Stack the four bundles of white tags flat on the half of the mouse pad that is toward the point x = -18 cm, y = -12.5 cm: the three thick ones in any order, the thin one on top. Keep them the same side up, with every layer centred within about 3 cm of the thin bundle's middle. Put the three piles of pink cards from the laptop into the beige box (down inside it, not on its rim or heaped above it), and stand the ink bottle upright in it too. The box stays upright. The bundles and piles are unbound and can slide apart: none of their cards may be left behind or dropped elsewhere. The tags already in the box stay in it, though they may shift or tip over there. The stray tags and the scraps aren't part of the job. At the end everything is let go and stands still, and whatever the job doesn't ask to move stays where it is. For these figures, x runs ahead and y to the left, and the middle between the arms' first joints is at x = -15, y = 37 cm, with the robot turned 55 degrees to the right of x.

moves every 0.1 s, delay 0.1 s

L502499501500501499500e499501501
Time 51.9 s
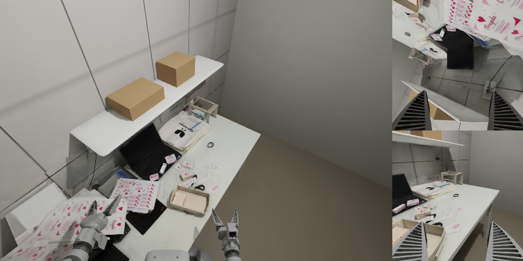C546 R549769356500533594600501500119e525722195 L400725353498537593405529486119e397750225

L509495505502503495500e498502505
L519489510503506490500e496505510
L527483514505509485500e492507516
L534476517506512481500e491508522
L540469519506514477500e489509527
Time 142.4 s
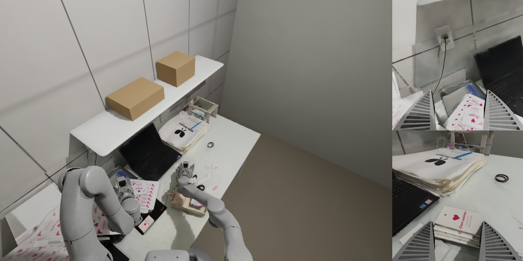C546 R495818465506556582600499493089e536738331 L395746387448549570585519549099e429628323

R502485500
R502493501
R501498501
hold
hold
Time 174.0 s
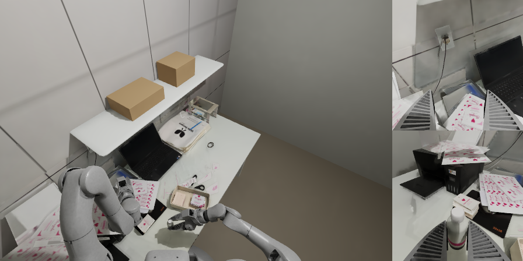C546 R472792345418558501502501600037e597741281 L395746387448549570585519549099e429628323

R516498535501504500500
R509498522
R509498523500503501500
R513498530500504501500
R516498536501504500500
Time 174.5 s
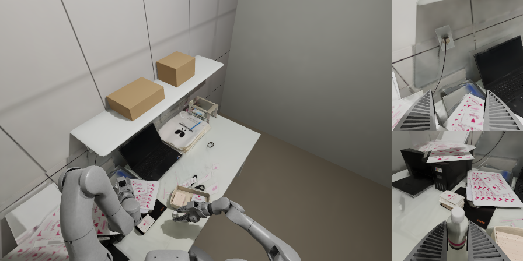C546 R480792360419558506509501600037e597741285 L395746387448549570585519549099e429628323

R509497523
R509499523501502501500
R513502529500503501500
R516503535501504500500
R509501523
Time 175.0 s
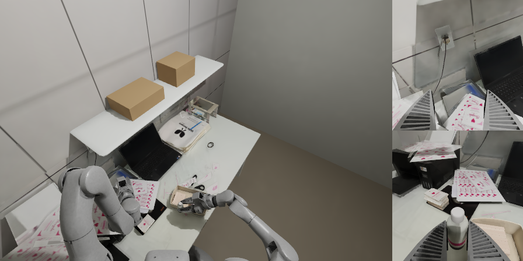C546 R486793372419557511513501599037e595742289 L395746387448549570585519549099e429628323

R509502522501502500500
R513505528500502500500
R515505532501503500500
R509503523
R507505518
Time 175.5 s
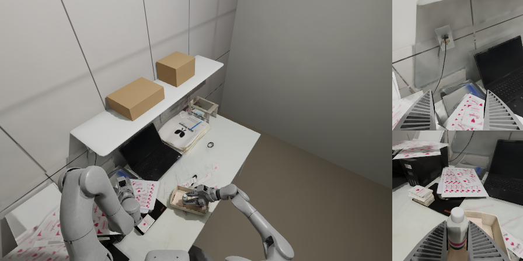C546 R492795384419557514517500598037e592743293 L395746387448549570585519549099e429628323

R507506517500501500500
R506504517
R505504513
R504503511
R503503509
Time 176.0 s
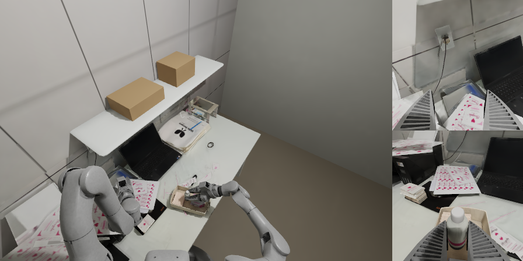C546 R495797391419557515519501598037e589744297 L395746387448549570585519549099e429628323

R502502507501501500500
R502502506
R502503506
R503503506
R502503505
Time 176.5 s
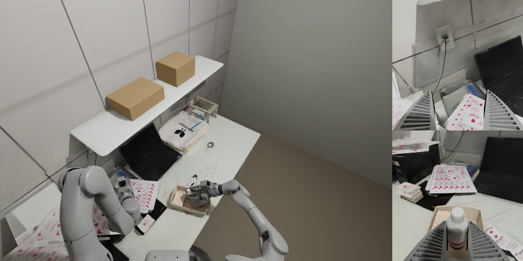C546 R496798394419557516520501598037e588744298 L395746387448549570585519549099e429628323

R501502504
R500501502
hold
hold
hold
hold
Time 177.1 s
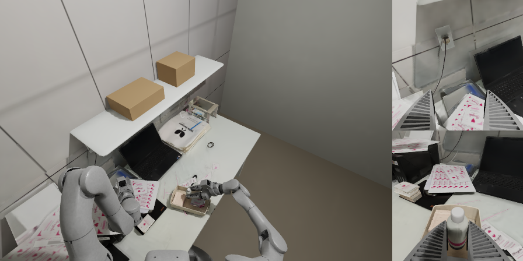C546 R496798395419557516519500598037e587745299 L395746387448549570585519549099e429628323

hold
R501505500
R501509500
R501515499
R500519499
R500522499
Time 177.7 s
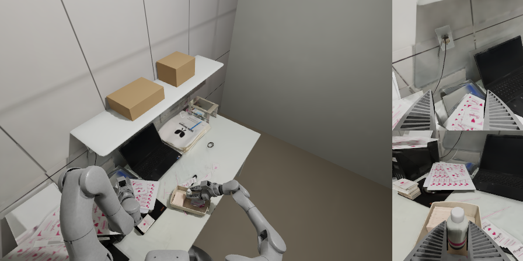C546 R497804395420557516519500598037e586746299 L395746387448549570585519549099e429628323

R499521499
R499519499
R500517499
R500512500
R500509500
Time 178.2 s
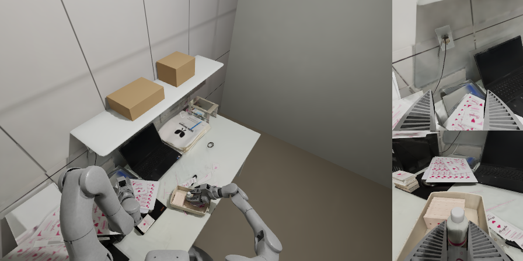C546 R497812395419557516519500598037e583748299 L395746387448549570585519549099e429628323

R500505500
R500503500
R500502500500501500518
R500502500500501500518
R500501500500500500512
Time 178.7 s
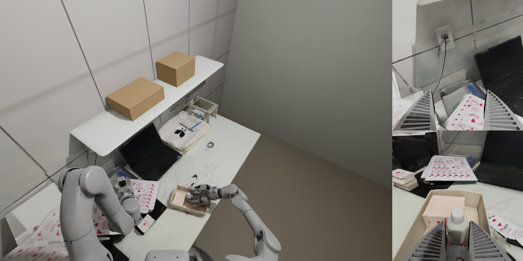C546 R497813395419557516519500598053e583749298 L395746387448549570585519549099e429628323

hold
hold
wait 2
R506494498
R512488497
R517483497
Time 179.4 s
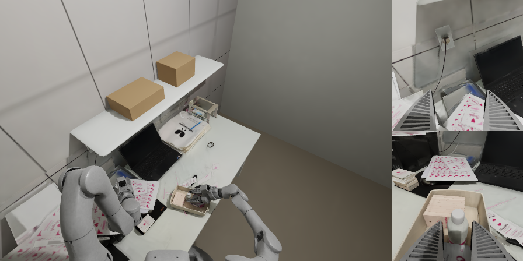C546 R499811394419557516519499598054e585747298 L395746387448549570585519549099e429628323

R519483496
R524477495
R527472494
R530468493
R532466492
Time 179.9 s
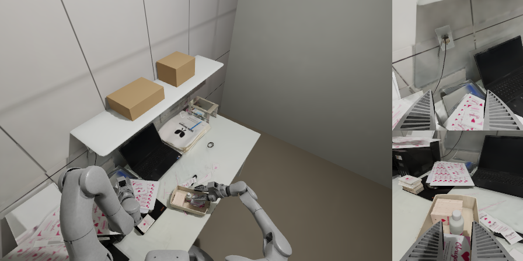C546 R510797392419557516519499598054e592741295 L395746387448549570585519549099e429628323

R521480494e517480495
R508496497e508490498
R502498501
R500497502
R499498502
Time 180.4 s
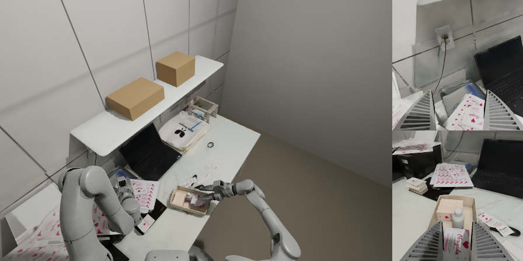C546 R515793391420557516519500598054e597736293 L395746387448549570585519549099e429628323

R499498502
R500498501
hold
hold
hold
hold
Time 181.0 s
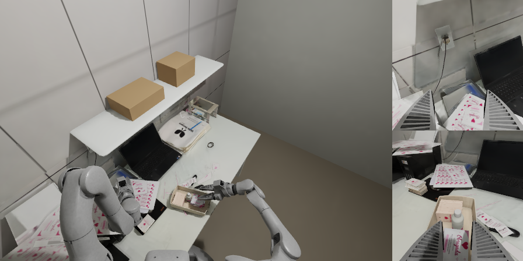C546 R515792391419557516519500598054e597736293 L395746387448549570585519549099e429628323

hold
hold
hold
hold
hold
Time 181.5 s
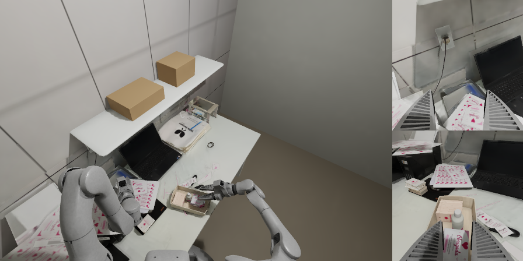C546 R515792391419557516519500598054e597736293 L395746387448549570585519549099e429628323

hold
hold
hold
hold
hold
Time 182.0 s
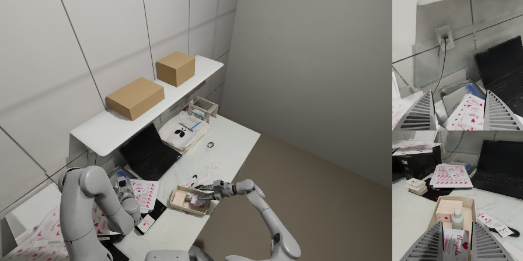C546 R515792391419557516519500598054e597736293 L395746387448549570585519549099e429628323

done
